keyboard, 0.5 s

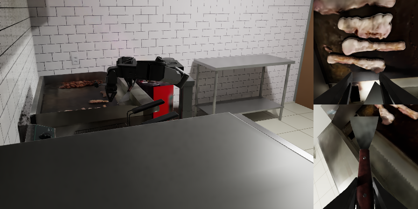R -177 529 1825, 8 71 -70, -87 39 29, 24. L -288 554 1618, -12 99 -2, -24 -1 97, 44. Base. Camera 995, 0 34 94, 100 0 0

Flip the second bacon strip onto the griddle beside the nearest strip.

R> d1 f1 s14 k1 l1 x24 L> d1 f6 s3 q2 l1
